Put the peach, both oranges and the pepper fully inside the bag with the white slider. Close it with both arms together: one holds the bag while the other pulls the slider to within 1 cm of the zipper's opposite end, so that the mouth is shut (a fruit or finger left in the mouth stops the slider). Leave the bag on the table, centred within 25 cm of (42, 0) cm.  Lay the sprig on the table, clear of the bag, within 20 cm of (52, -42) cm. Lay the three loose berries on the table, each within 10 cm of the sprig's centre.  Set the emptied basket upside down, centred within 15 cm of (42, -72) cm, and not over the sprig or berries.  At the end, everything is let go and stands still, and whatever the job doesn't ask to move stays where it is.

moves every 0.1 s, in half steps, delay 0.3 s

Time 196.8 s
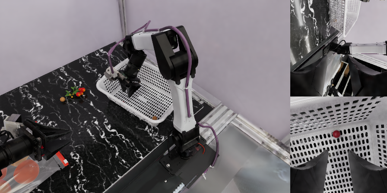C550 R472658386454579459433500574037 L438625320551544574525410536040

R485526492503502503500
R493522499
R496522499503502500500
R497524495
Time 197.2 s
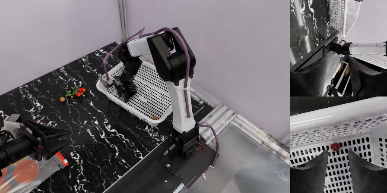C550 R468663382454579459433500574037 L438625320551544574525410536040

R498524493
R498528493499500499500
R500524494
R500520494
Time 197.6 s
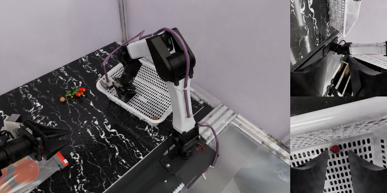C550 R468666381454579460434500575037 L438625320551544574525410536040

R504518490497500497500
R504516490
R502514491
R502514491
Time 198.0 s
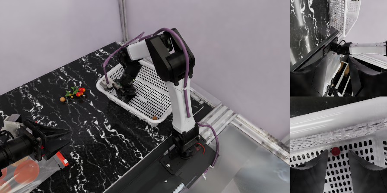C550 R468667381454579460434500575037 L438625320551544574525410536040

R502514491
R502514491497498497469
R503512494499498499469
R500510497499498499478
R501508499500500500492
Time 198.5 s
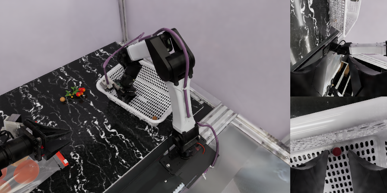C550 R468667380454579459434501575028 L438625320551544574525410536040

R501506499500500500492
R501506499500500500492
R503508500
R503506500
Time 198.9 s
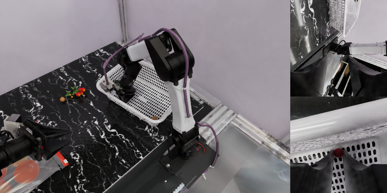C550 R468668380454579459434501575015 L438625320551544574525410536040

R503506500
R504506498
R504506498
R504506498
R504506498
R504506498
R504506498
R504506498
R504506498
R504506498
R504506498
R515458489495500493490
R524410479491500489490
R529366477488500489490
R527326482491500489490
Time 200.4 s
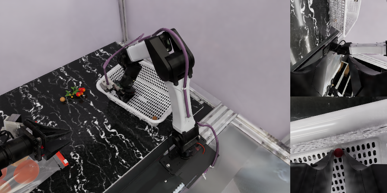C550 R468668380454578458434501575015 L438625320551544574525410536040

R523352486497498495490
R521356492501500499490
R517364496504502498490
R487370518513512504490
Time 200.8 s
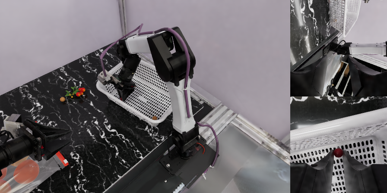C550 R468655379457578455434507575015 L438625320551544574525410536040

R461380532522520509490
R443414527519534506490
R428434524517544505490
R442444526517538505490
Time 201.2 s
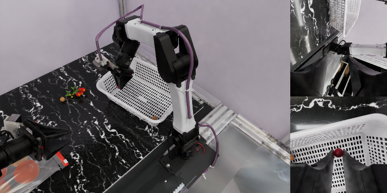C550 R465638382453578459436502577015 L438625320551544574525410536040

R437446532519546503490
R433444536520554505490
R420446535519562503490
R411446530519566503490
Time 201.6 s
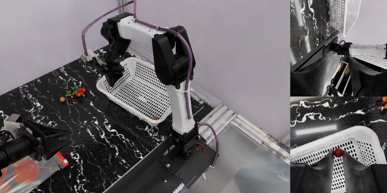C550 R457636381451579464446504584015 L438625320551544574525410536040

R411446533517570502490
R411446539517574502490
R410452543516576503490
R412464542513576501490
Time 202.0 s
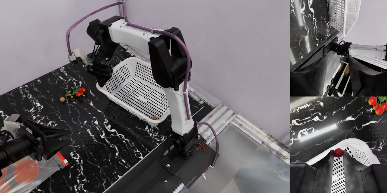C550 R445636380448583479469505595015 L438625320551544574525410536040

R414472539511574499490
R414470539513574501490
R416474537513570501490
R417478536514566502490
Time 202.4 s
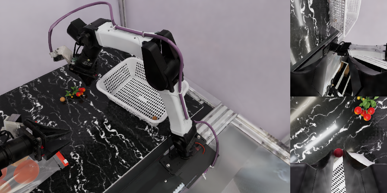C550 R431635381448585496498504600015 L438625320551544574525410536040

R421494534511558502490
R431510529508552500490
R449528527505540497490
R460538526504530496490
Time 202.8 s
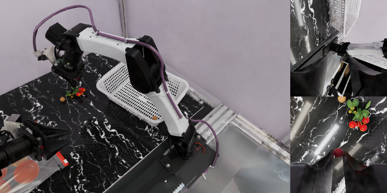C550 R419637381451587508520502598015 L438625320551544574525410536040

R473536524504522496490
R474536525507516495490
R472536526508512497490
R470536524510510498490
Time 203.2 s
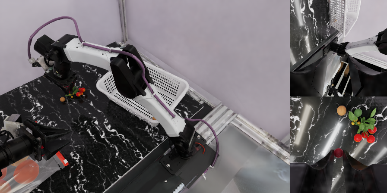C550 R410650381458590512535504594015 L438625320551544574525410536040

R474520523508508500490
R476510527511508502490
R475498531513506506490
R476492530515506508490
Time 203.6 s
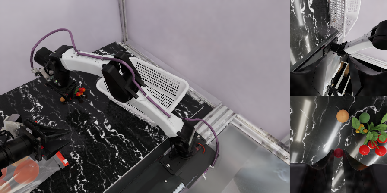C550 R407661381463592510537505593015 L438625320551544574525410536040

R475488531515506511490
R475486531515506511490
R476486530515506511490
R483490528513506509490
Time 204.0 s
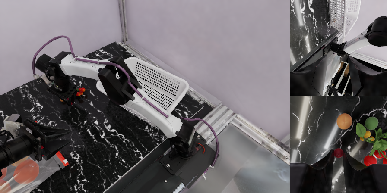C550 R407668381466594509538505593015 L438625320551544574525410536040

R484494526515506508490
R489496525513506506490
R493496523512506505490
R497498521511506502490
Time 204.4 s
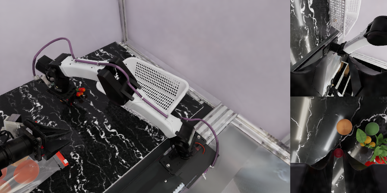C550 R405670382465593509538505593015 L438625320551544574525410536040

R497498521511506502490
R497498521511506502490
R497498521511506502514
R497498521510506501513
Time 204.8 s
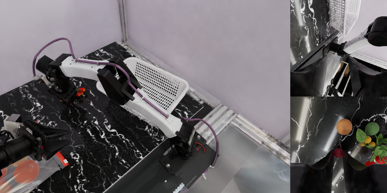C550 R405670382464593510538505593015 L438625320551544574525410536040

R497498521510506501511
R500500500500500500500
R500500500
hold
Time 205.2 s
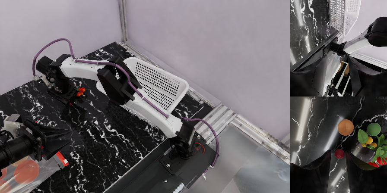C550 R405670381464593509537505593027 L438625320551544574525410536040

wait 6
R495454503503500508500
R489410506508500518500
R500368506511500523500
R510328507513500530500
R502330513514500532500
R488350519516502530500
R503356521514502529500
R524360519513502525500
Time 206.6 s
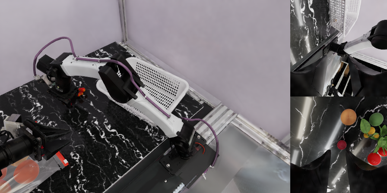C550 R408665379463592508537507593027 L438625320551544574525410536040

R553352513511502523500
R542356516513502525500
R556358515511504523500
R563390514509502516500
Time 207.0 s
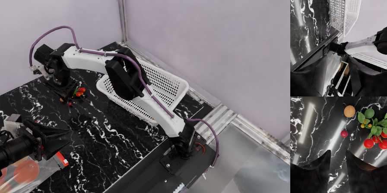C550 R409653378457590509536508593027 L438625320551544574525410536040

R585424504503502508500
R589434502503502505500
R591436501502502504505
R591436501503502505505
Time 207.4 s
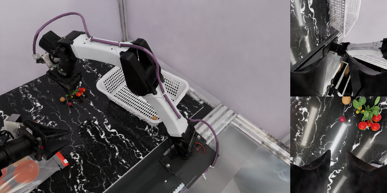C550 R418641377453588509537510593027 L438625320551544574525410536040

R593440498502502504500
R572446500
R572448500503500503500
R575454497503500503500
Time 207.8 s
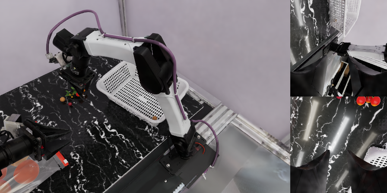C550 R432639374457590506538512592032 L438625320551544574525410536040

R593460492500500500500
R576458496
R575452497503500503505
R576456496501500501505
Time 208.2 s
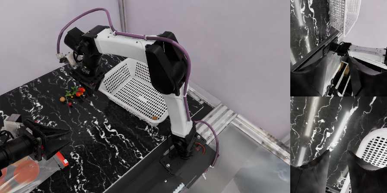C550 R443638372460592503540514591032 L438625320551544574525410536040

R594464491499500499500
R578466494
R579464493501500501500
R580466489500498500500
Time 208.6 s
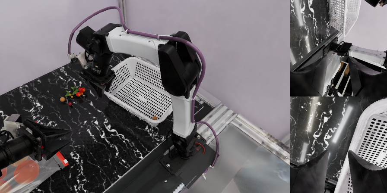C550 R453637370463593500541516590036 L438625320551544574525410536040

R594470485497498497500
R577470492
R577470489501498499500
R581472484500498497500
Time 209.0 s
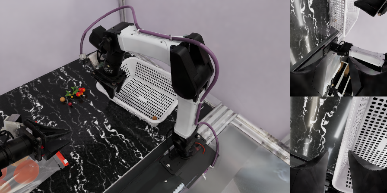C550 R465636368466594497543519588036 L438625320551544574525410536040

R598476481498498496500
R579474487
R578476484500498497506
R581478481500496497506
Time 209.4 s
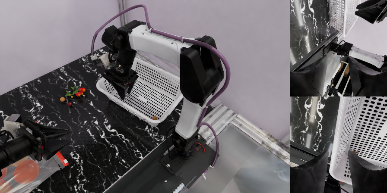C550 R476635366469595493544521587036 L438625320551544574525410536040

R595482478496498496505
R607482483498498496500
R607484486501496496500
R590488487503494497500
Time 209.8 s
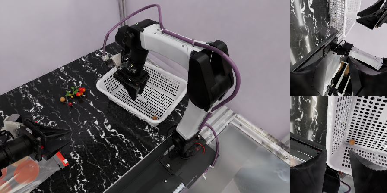C550 R487634365472595491546522586042 L438625320551544574525410536040

R573514496506494500500
R557534505510492501500
R540536509511492502500
R523534513513492504500
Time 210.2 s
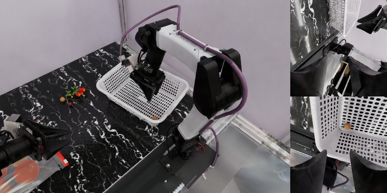C550 R502635364474596489549523584042 L438625320551544574525410536040

R511526515514494505500
R508526510513496504500
R506522508511498502500
R505516510513498504500
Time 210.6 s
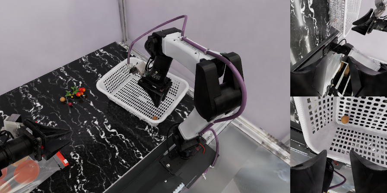C550 R507643362476596486547525584042 L438625320551544574525410536040

R505510512513498504500
R505506512513498504500
R505504512511498502500
R505506510511500502500
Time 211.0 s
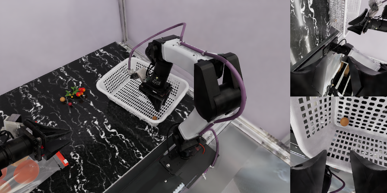C550 R508648361476596484547525584042 L438625320551544574525410536040

R505506510509500502500
R505502510509500502500
R505494512511500502500
R505492512511500502500
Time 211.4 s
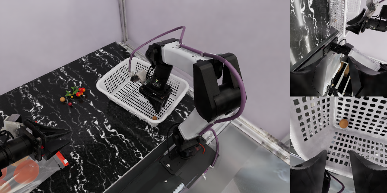C550 R508650360476596484547525585042 L438625320551544574525410536040

R503492511511500502500
R503490511509500502500
R503488511509500502500
R505488510509500502500
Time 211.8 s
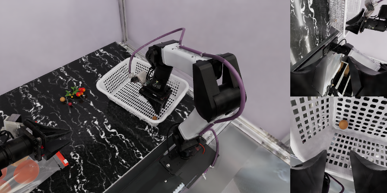C550 R508651360476596484547525585042 L438625320551544574525410536040

R503490508507500501500
R502494507
R502498504
R502498504
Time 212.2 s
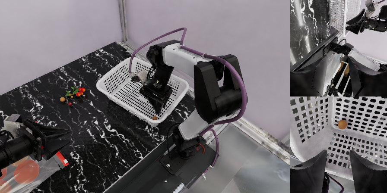C550 R508650361475596487547524585042 L438625320551544574525410536040

R502498504
R502498504
R502498504
R502498504
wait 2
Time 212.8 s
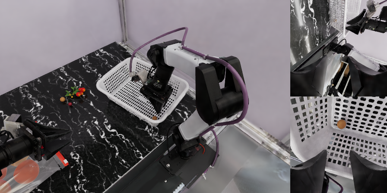C550 R509650361475596488547523586042 L438625320551544574525410536040

hold
hold
hold
hold
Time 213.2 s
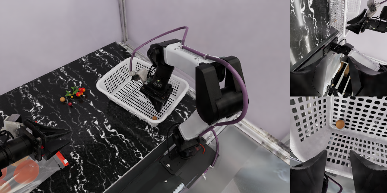C550 R509650362475596489547522586042 L438625320551544574525410536040

hold
R496508507507506490500
R495514514512512481500
R487522515514518478500
R478526513513522479500
R475542510509524487500
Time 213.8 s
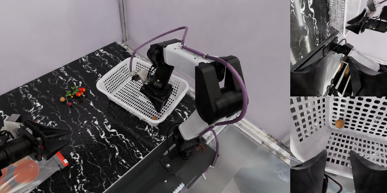C550 R509650363478597490548519585042 L438625320551544574525410536040

R473558506507522493500
R479572497503516497500
R484572491501512499500
R487558494501508499500
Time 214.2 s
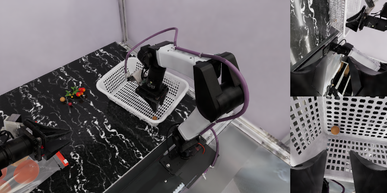C550 R505654365485599497555511583042 L438625320551544574525410536040

R491548495501506499500
R494542495
R500536492
R502534489
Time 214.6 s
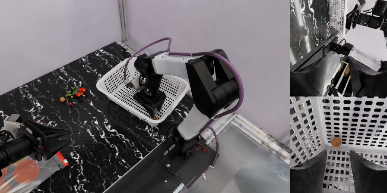C550 R504662364486599497558511581042 L438625320551544574525410536040

R502530489499502499500
R502532486
R503532484496502496500
R503526484
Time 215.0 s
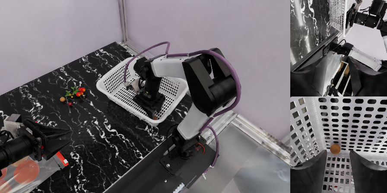C550 R503665364486599498558510581042 L438625320551544574525410536040

R505520483496502496500
R507514480496502496500
R507512480496502496500
R507512480496502496500
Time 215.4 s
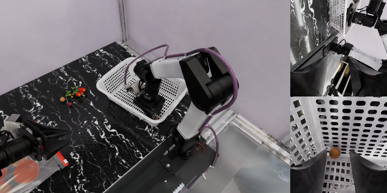C550 R504668364487599496558511580042 L438625320551544574525410536040

R506512481496502496500
R506512481496502496500
R506512481496502496464
R506510484497502497464
R504506493499502499474
R503504494499502499488
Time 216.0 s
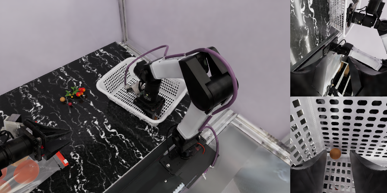C550 R504669363487599496559511580037 L438625320551544574525410536040

R503504494499500499488
R503504494499500499488
R503504494
R503504494
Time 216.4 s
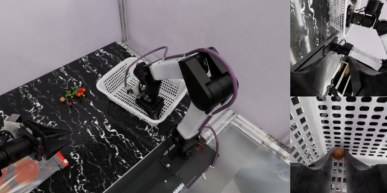C550 R504669362488599495559511580019 L438625320551544574525410536040

R503504494
R503502494
R503502494
R503502494
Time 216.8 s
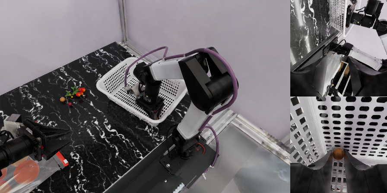C550 R504669362488599495560511580019 L438625320551544574525410536040

R503502494
R503502494
R503502494
R503500494
R503500494
R503500494
R503500494
R509452487493500496490
R516404476487500494490
R516358476485500492490
R509326487491500495490
R501326496496500499490
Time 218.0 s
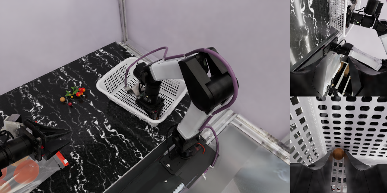C550 R505668361490599494560511579020 L438625320551544574525410536040

R500336494497498500490
R480372504502498504490
R460404512506496508490
R443434519508496510490
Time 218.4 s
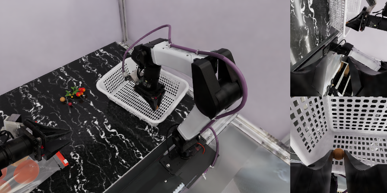C550 R504644363490599494560511579020 L438625320551544574525410536040

R428458524509496511490
R414468527511498515490
R404474529514498518490
R419476530514500518490
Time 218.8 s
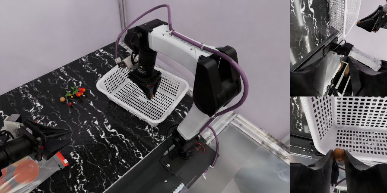C550 R498634365487599497557510582020 L438625320551544574525410536040

R413476537517498520490
R407476540518498522490
R393474544520496523490
R404476541520498520490
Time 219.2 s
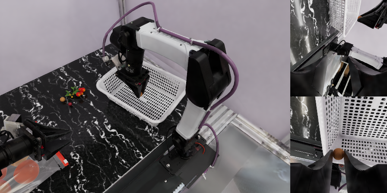C550 R487633366485599498554510584020 L438625320551544574525410536040

R404474541520498520490
R403472542521498522490
R391470544521498524490
R411472539518498522490
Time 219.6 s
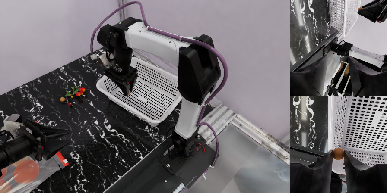C550 R474634369479598502551509586020 L438625320551544574525410536040

R410472540518498522490
R407470540520498520490
R391468544521496522490
R410472537518498519490
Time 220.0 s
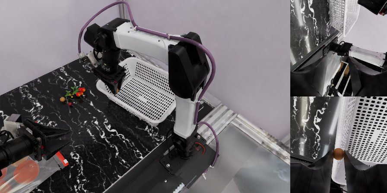C550 R463634371474596506548508587020 L438625320551544574525410536040

R410472537517498520490
R409470539518498522490
R392466543521496524490
R408468536518496522490
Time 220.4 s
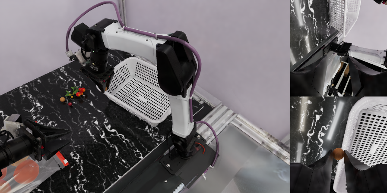C550 R452634374470595509546506589020 L438625320551544574525410536040

R410474535517496520490
R407478538517498520490
R400478539517498520490
R397498537515496516490
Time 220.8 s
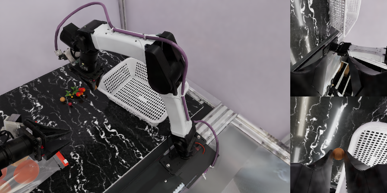C550 R442635376466593512543504590020 L438625320551544574525410536040

R404514535512496514490
R420514533512498511490
R435528530509500508490
R443536527506500505490
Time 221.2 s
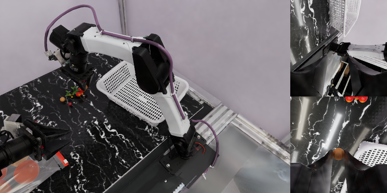C550 R429639379463592514540503592020 L438625320551544574525410536040

R446542527504500504490
R445552528503500503490
R446556527504500501490
R449548524504500504490
